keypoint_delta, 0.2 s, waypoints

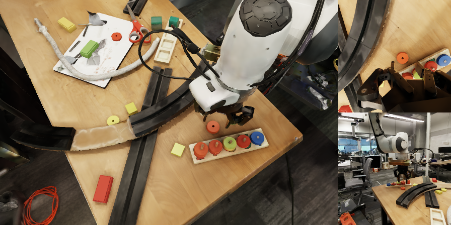R 124 548 255, -1 100 1, 95 1 -33, 53. Camera 606, -1 89 45, 100 1 0

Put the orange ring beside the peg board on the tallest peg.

R500508503501500495503499501
